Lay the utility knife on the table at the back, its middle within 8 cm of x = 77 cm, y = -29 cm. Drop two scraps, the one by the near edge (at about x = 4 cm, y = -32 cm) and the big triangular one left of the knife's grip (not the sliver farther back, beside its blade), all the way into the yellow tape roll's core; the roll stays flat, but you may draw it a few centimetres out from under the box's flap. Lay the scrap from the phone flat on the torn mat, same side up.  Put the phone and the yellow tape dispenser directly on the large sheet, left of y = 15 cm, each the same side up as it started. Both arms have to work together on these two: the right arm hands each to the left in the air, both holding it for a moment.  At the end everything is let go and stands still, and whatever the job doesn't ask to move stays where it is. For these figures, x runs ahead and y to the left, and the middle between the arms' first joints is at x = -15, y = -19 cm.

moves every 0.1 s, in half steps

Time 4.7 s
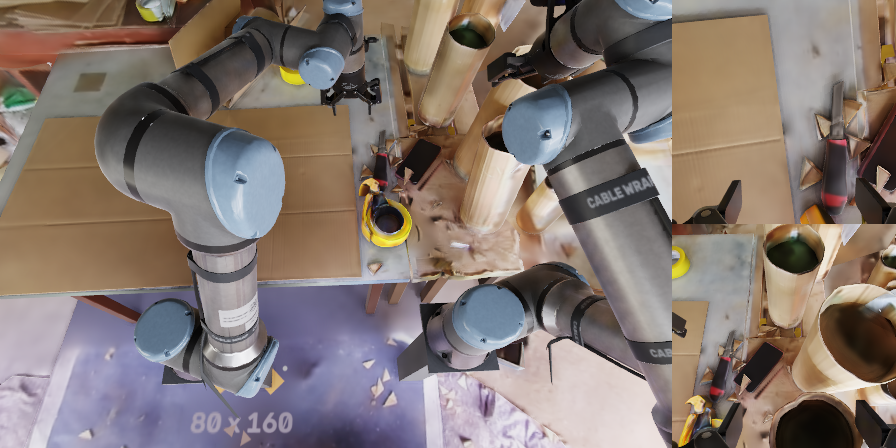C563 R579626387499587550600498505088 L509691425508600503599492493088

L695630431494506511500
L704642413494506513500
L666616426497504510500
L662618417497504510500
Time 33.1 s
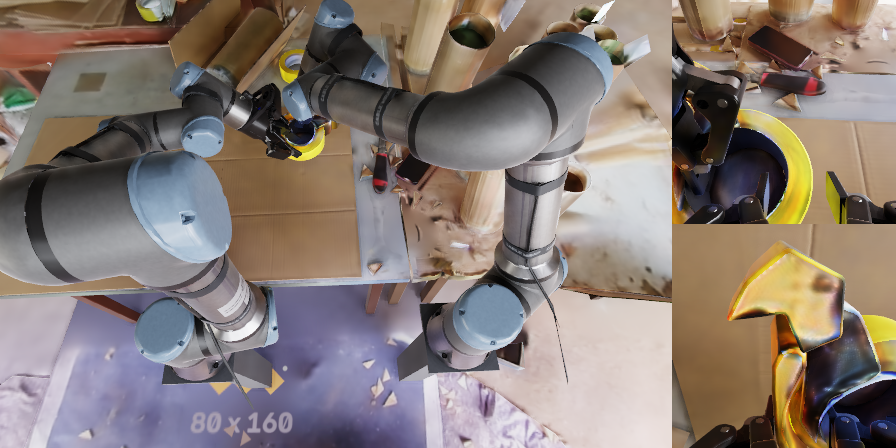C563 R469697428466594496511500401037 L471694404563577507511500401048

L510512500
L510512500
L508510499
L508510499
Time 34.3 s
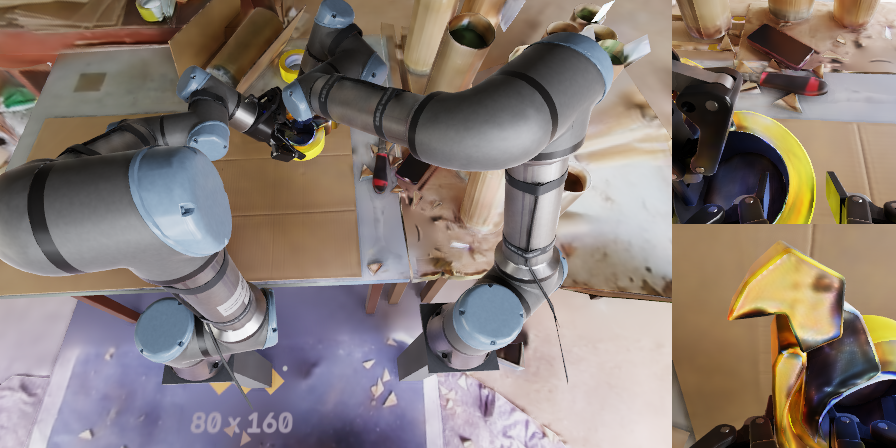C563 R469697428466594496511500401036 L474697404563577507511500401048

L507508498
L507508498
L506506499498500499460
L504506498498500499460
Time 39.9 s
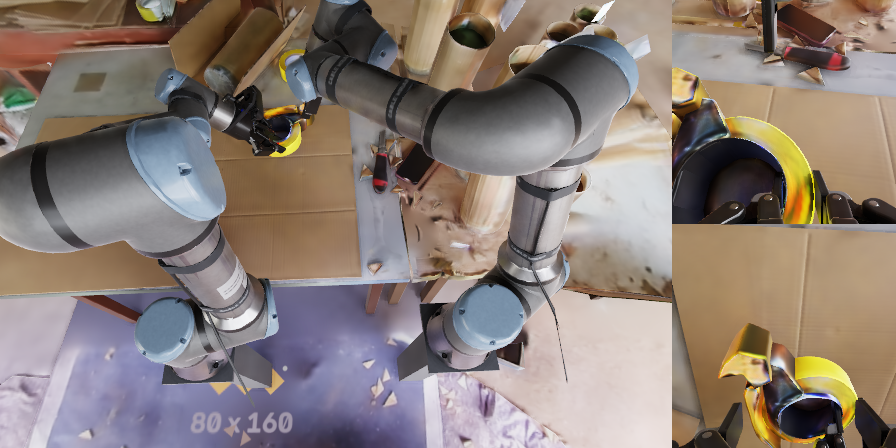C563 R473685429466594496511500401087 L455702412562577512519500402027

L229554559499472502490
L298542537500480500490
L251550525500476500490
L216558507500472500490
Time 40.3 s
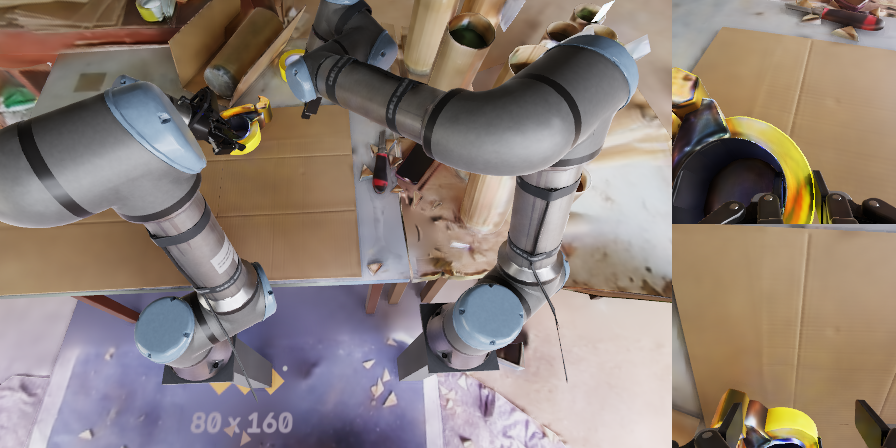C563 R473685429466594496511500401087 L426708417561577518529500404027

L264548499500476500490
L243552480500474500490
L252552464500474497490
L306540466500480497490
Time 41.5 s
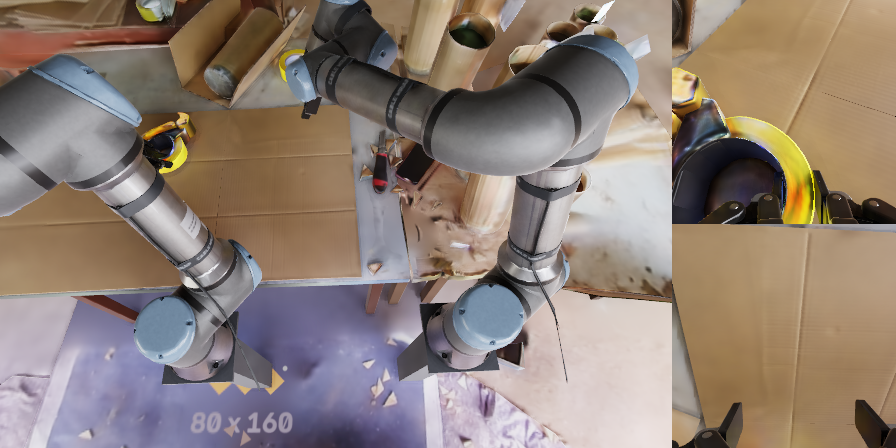C563 R473685429466594496511500401087 L376718411557577529546500411027

hold
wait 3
L502510501
L502518501
L502526501
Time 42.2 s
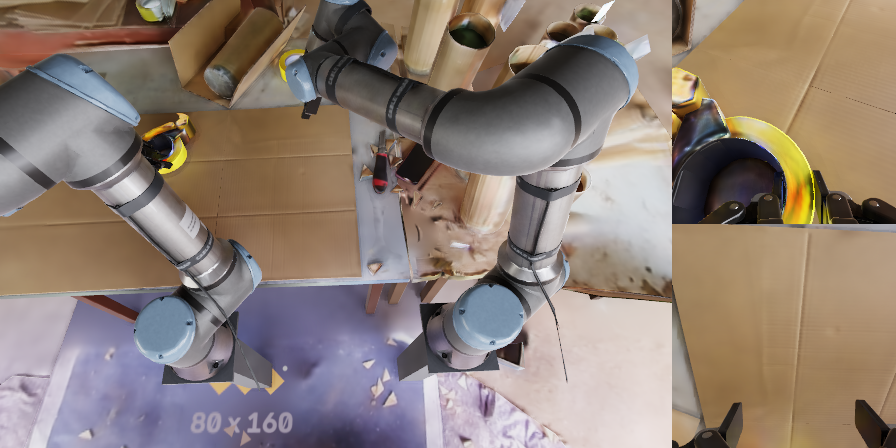C563 R473685429466594496511500401087 L375719411557577529546500411027

L502532501
L503530500
L503526500
L503518500501500498522
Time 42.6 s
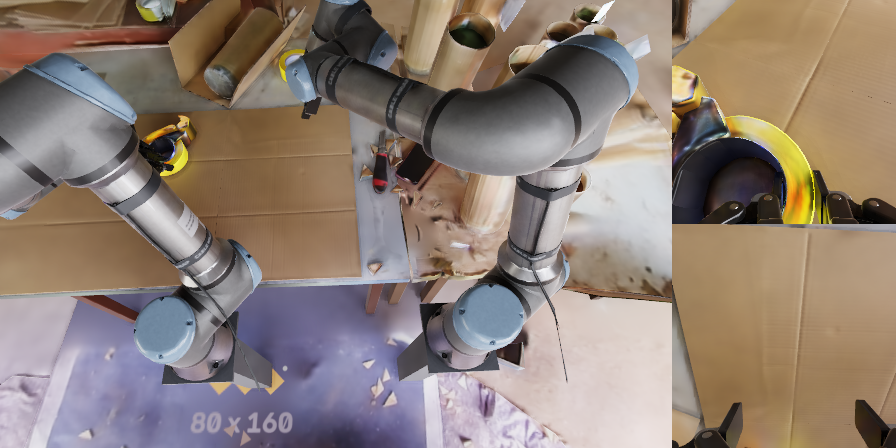C563 R473685429466594496511500401087 L375722411557577529546500411027

L504512498501500498521
L504508498501500498521
L504506498500500500521
L501504498500500500519
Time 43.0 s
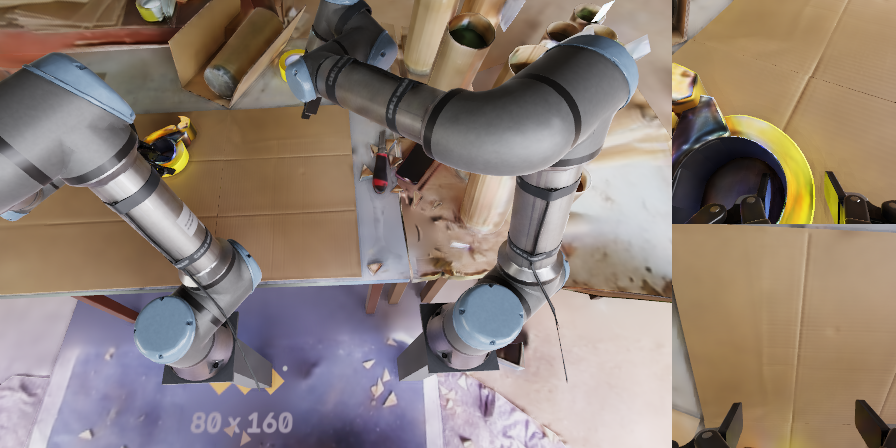C563 R473685429466594496511500401087 L375724411557577529546500411047

hold
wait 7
L494490498
L488482493
L482474491
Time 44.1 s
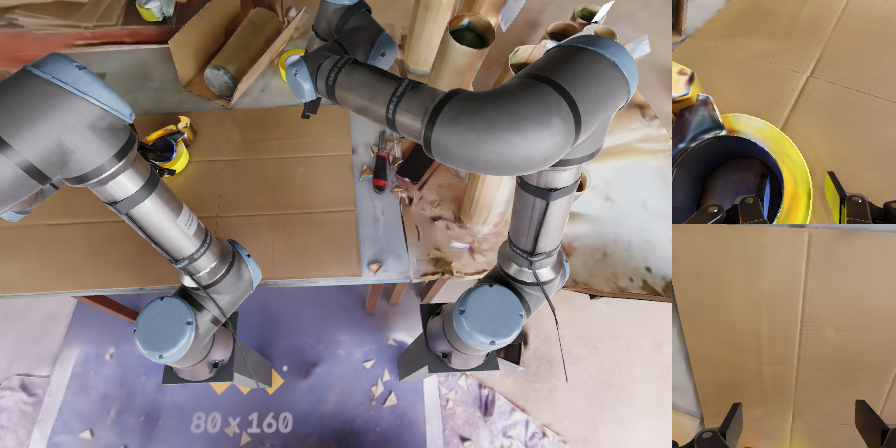C563 R473685429466594496511500401087 L375724411557577529546500411048

L475466490
L473462489
L472460487
L472460487
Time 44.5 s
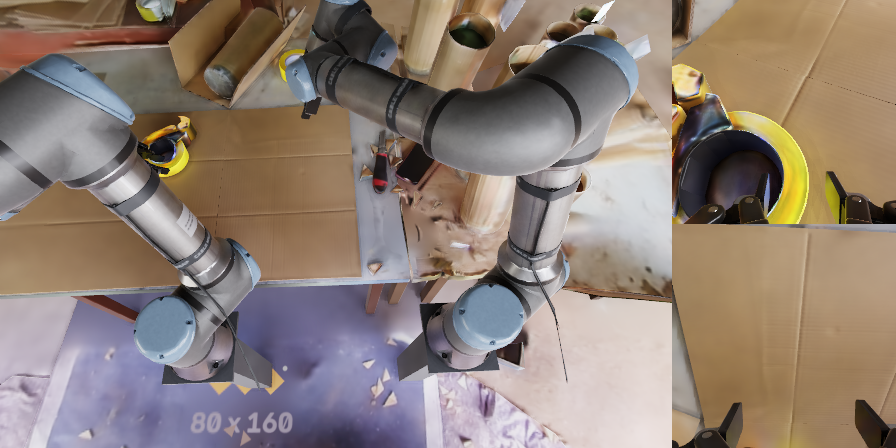C563 R473685429466594496511500401087 L372720409557577529546500411048

L472460487
L470460489500500500540
L470460489500500500540
L476470491500500500540
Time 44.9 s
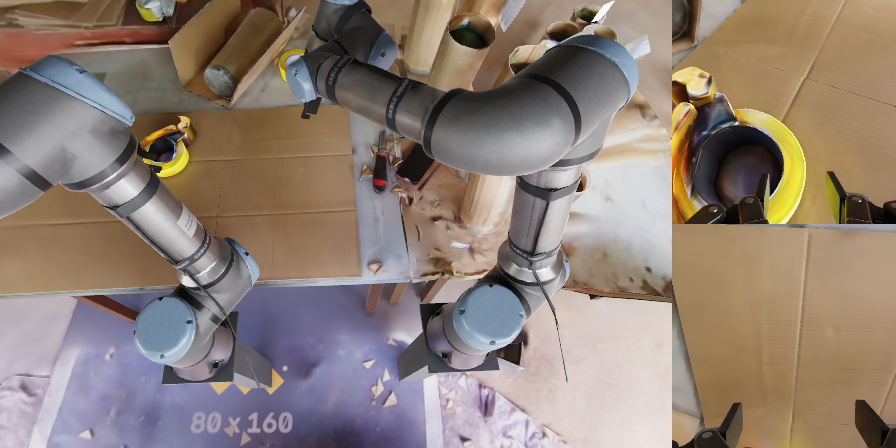C563 R473685429466594496511500401087 L369715408558576529546499411054

L484478495502500501540
L490486497502500501527
L493490499502500501512
L496494499
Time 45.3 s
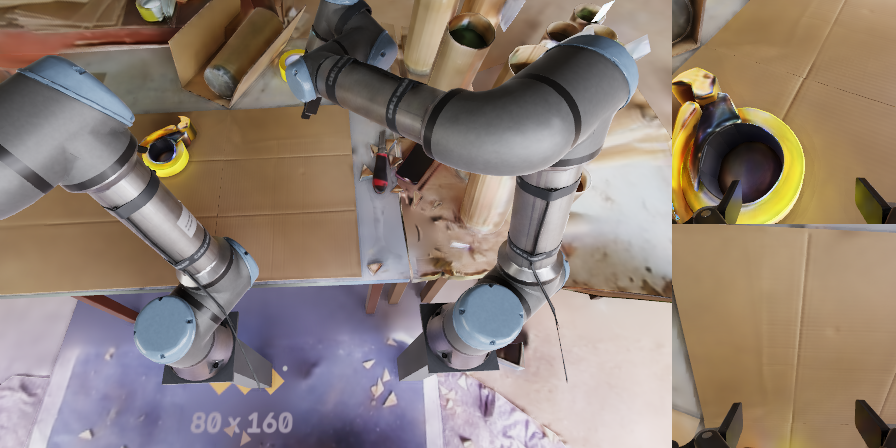C563 R473685429466594496511500401087 L368714407557576529546500411088

L497494500
L497496500
hold
hold
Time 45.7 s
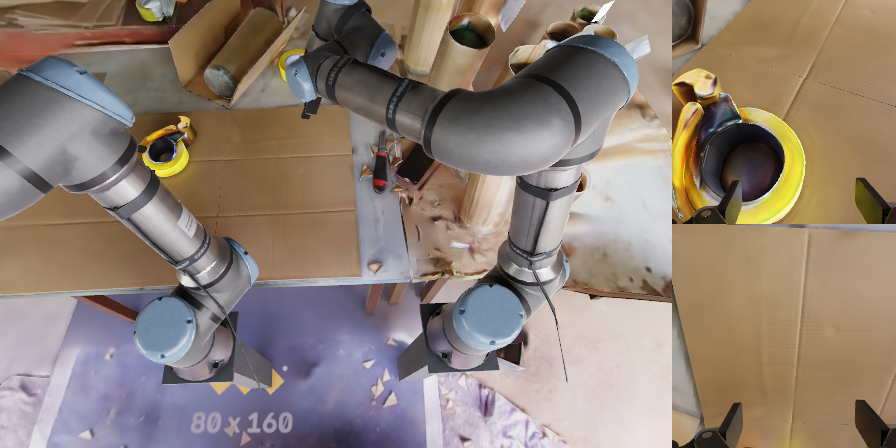C563 R473685429466594496511500401087 L367713407557577529546500411088

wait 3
R507508501504498498500
R526528503511492493500
R559556507520482485500
R597586507533470475500
R639612507543458463500
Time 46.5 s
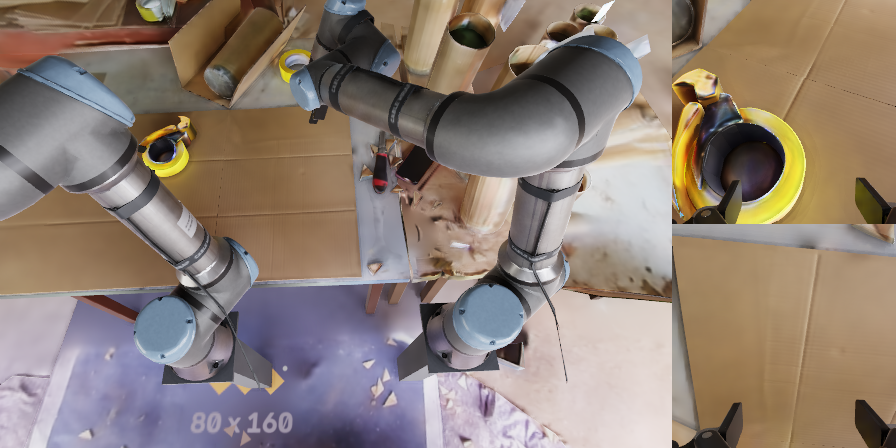C563 R479691429472596501517506402087 L367713407557577529546500411088

R680630504550448451500
R715638499553440440500
R676606496542452451500
R695598488542448444500
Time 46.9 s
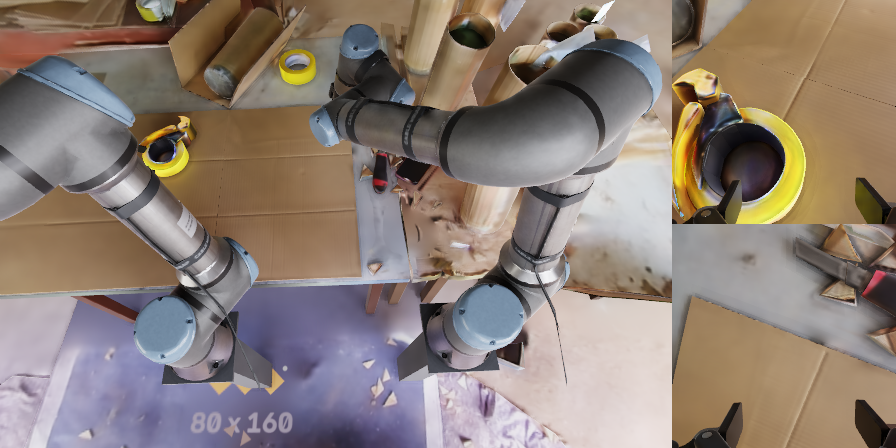C563 R501707430490598517541519411087 L367713407557577529546500411088

R711588478540446437500
R737580468539440429500
R751568456537440422500
R697546464528454437500
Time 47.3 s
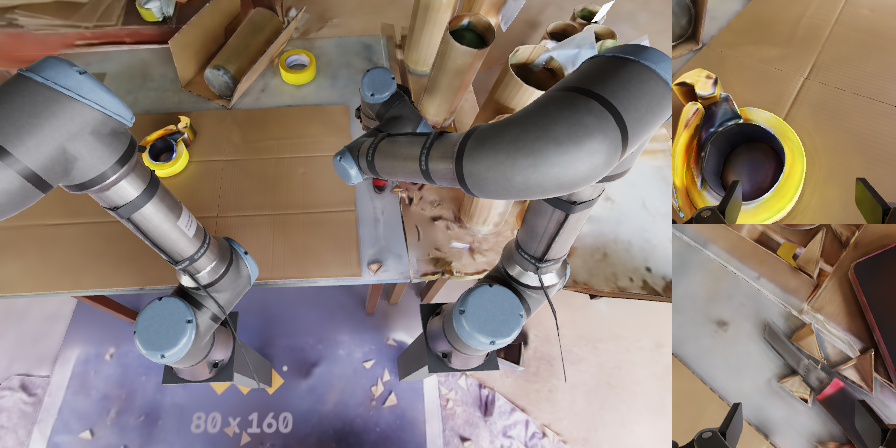C563 R527717426511594533566518427087 L367713407557577529546500411088

R688532459523458439500
R669518457520464444500
R653510457516468449500
R623504463511474458500
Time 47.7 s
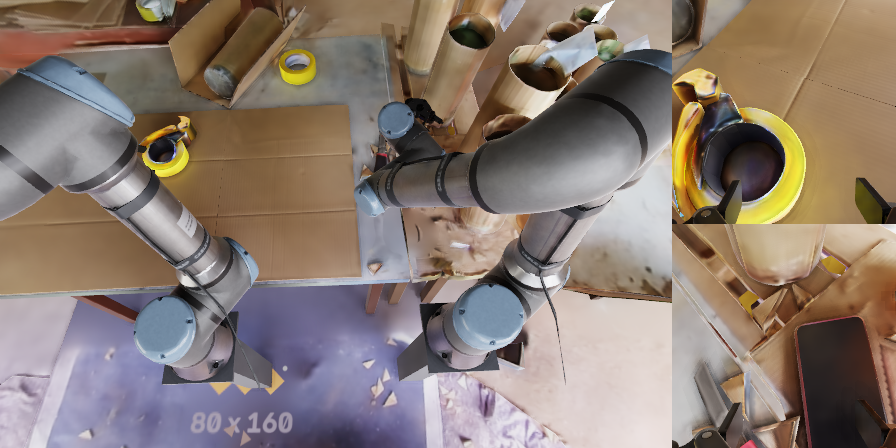C563 R548720421526586544579506440087 L367713407557577529546500411088

R583500474507482472500
R548498485504490483500
R525498492502494491500
R513498497
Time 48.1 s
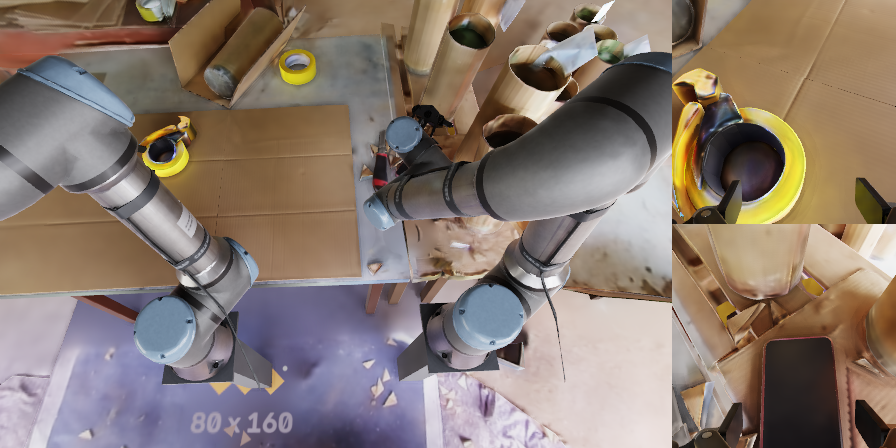C563 R556720419532582547583500445087 L367713407557577529546500411088

R507498498
hold
hold
hold
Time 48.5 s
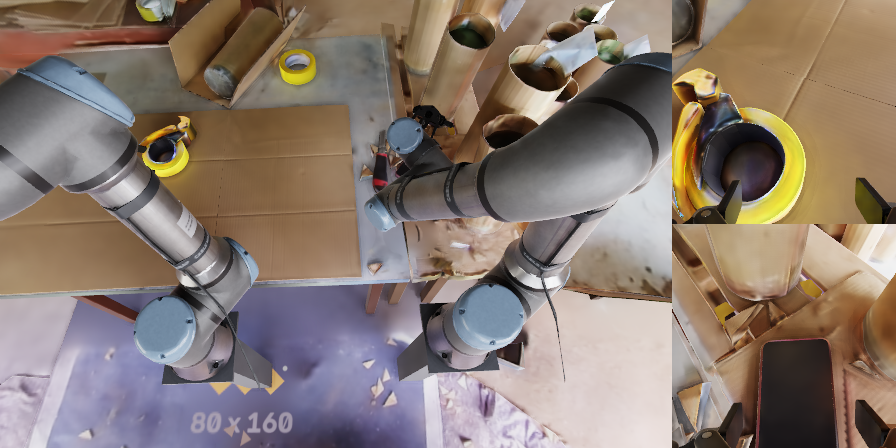C563 R557720419532582548584500445087 L367713407557577529546500411088

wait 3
R499512502
R497524500
R498536499
R500544497500502500500
R500548497
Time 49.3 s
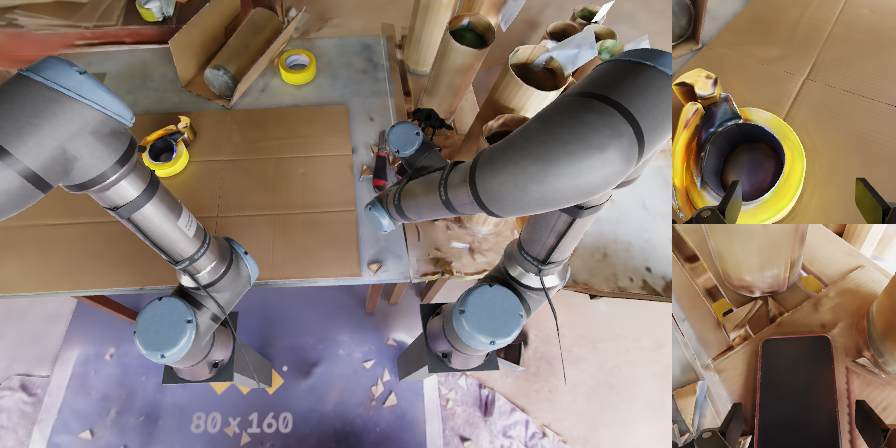C563 R557723419532582548583500445087 L367713407557577529546500411088

R498548499
R498542499
R498536499
R498528499
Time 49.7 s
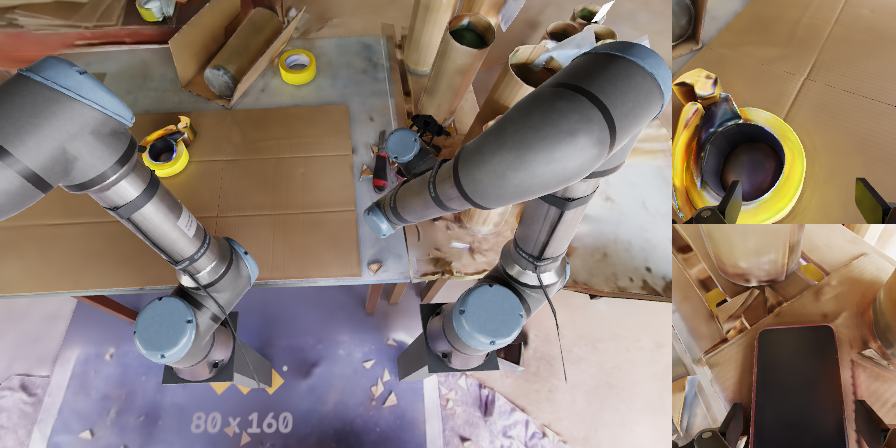C563 R557728419532582548583500444087 L367713407557577529546500411088

R498522499
R498516499500500500460
R498510499500500500460
R498508499498500499460
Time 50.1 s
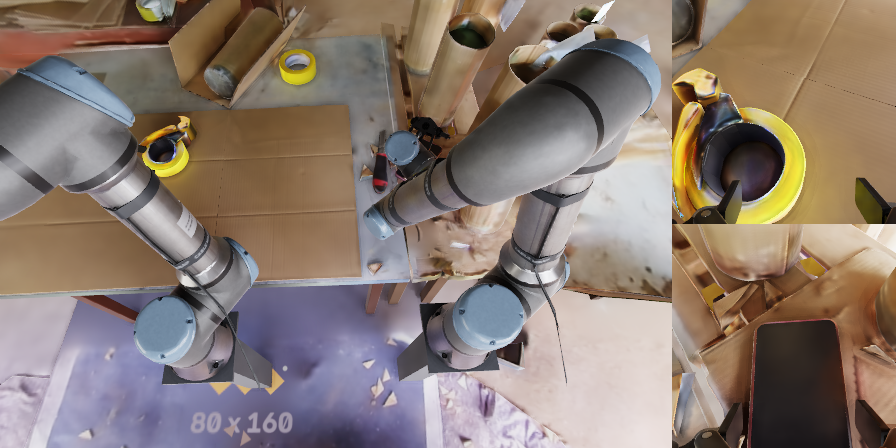C563 R557730419532582548583500444082 L367713407557577529546500411088

R498504499
R498504499498500499460
R498504499498500499460
R498504499500500500460
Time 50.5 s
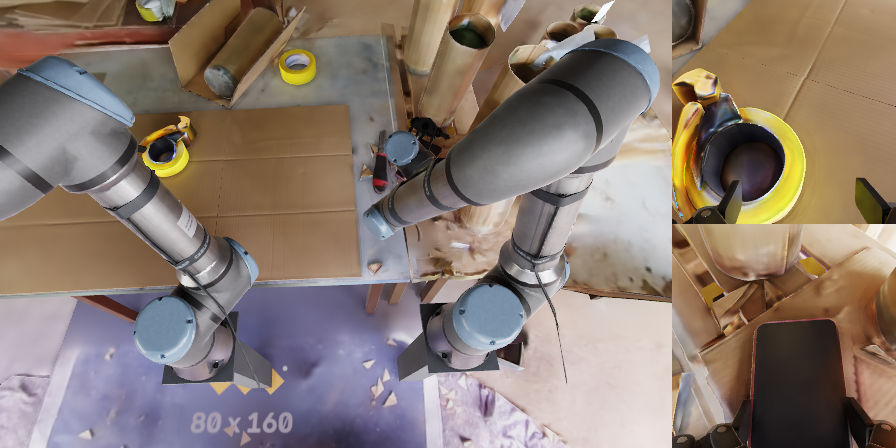C563 R557730419532582548583500444075 L367713407557577529546500411088

R498504499500500500460
hold
hold
hold
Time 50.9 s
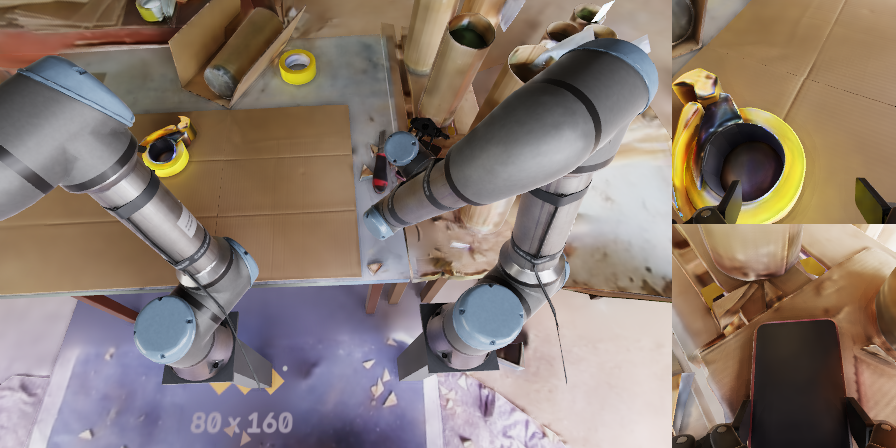C563 R557730419532582548583500444075 L367713407557577529546500411088

hold
R498490499
R498480499
R498468499
R499458502
R497454503
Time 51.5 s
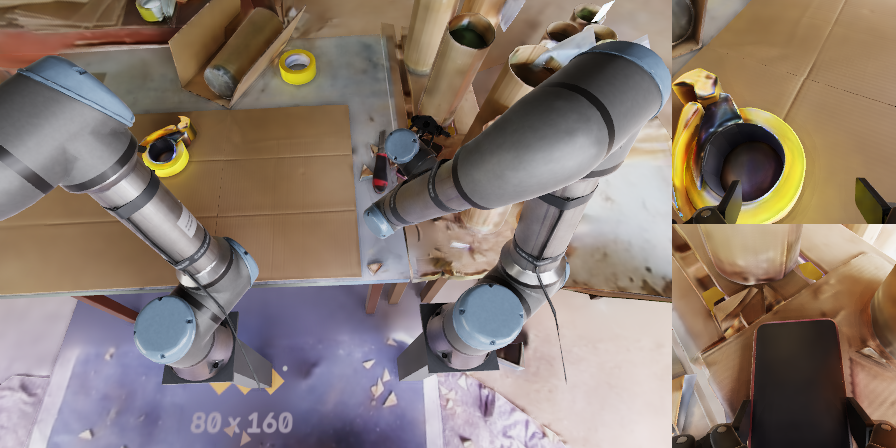C563 R557728418533582548583500444075 L367713407557577529546500411088

R499452502
R499452502
R499452502
R499462502
